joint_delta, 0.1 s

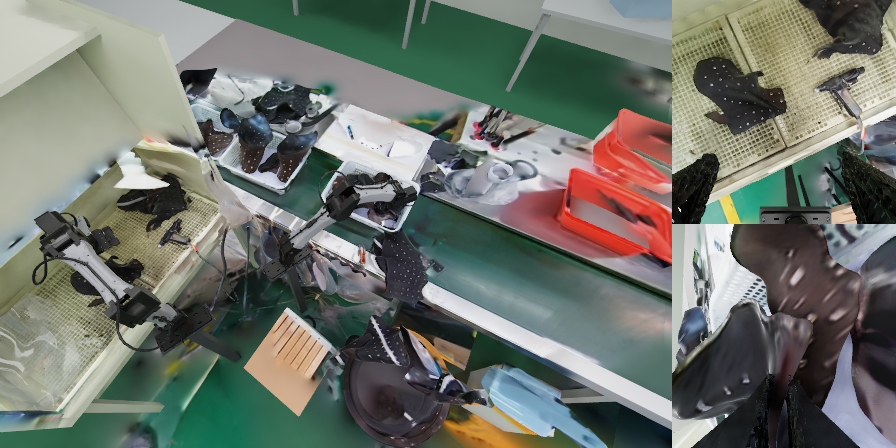R joints -103 144 121 -67 -52 -12, 20 -730 114, 77 -18 -62, -63 -5 -77, 12. L joints 13 77 99 -85 6 10, 273 276 371, 46 1 -89, 1 -100 0, 94. Camera -562 -57 1315, 40 -31 -86, -61 -80 0

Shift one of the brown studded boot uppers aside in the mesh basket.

R504505483526488521524
